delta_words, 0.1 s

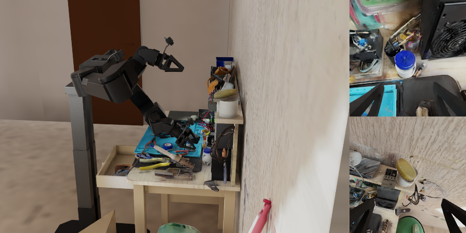R 25 374 1617, 93 37 -9, 2 -28 -96, 99. L 101 803 1787, 81 57 -17, -21 0 -98, 72. Camera 892, 0 34 94, 100 0 0

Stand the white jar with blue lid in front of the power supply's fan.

L left 1 down 5 ccw 1 tipleft 1 close 1
